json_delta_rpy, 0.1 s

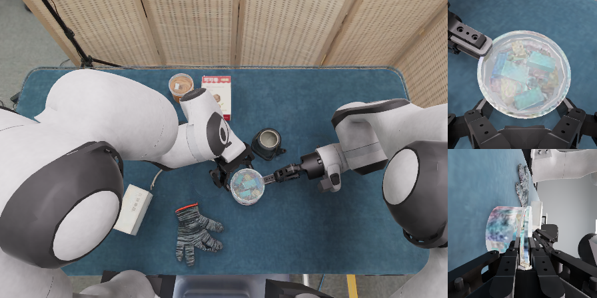R 367 -109 66, -36 90 -24, -10 22 97, 10. L 368 -24 27, -38 -43 -82, -74 67 0, 82. Camera 154 1 858, 35 4 -94, 12 -99 0

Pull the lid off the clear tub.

{"right": {"position": {"x": -0.2, "y": 0.2, "z": 1.3}, "rotation": {"roll": -0.7, "pitch": -0.1, "yaw": -0.1}, "grip": 0.00}, "left": {"grip": 0.80}}
